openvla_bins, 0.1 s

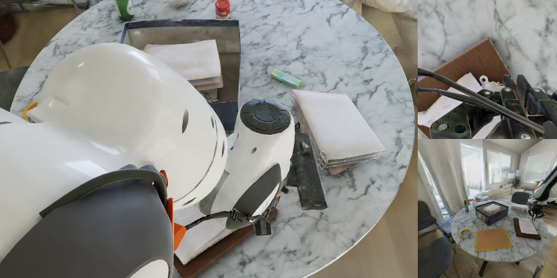R 98 158 854, 7 55 83, 6 83 -56, 14. Camera 869, -9 -55 -83

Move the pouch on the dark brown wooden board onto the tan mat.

128 129 129 128 128 128 42
